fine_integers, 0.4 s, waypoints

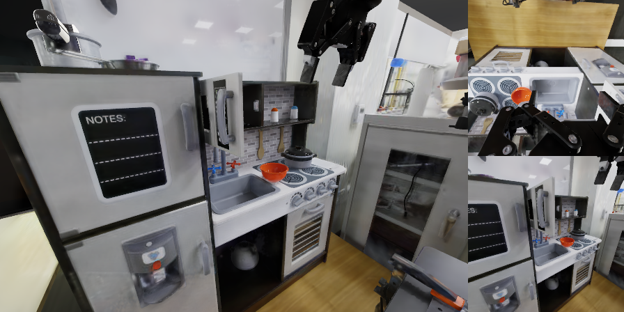R 343 13 328, 25 5 -97, 3 100 6, 90. Camera 144 334 312, 80 -51 -31, -54 -84 -4
34262,1286,32808,489,28918,810,9020

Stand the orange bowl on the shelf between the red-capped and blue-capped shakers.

43732,-11108,25122,2800,28210,-3238,9020
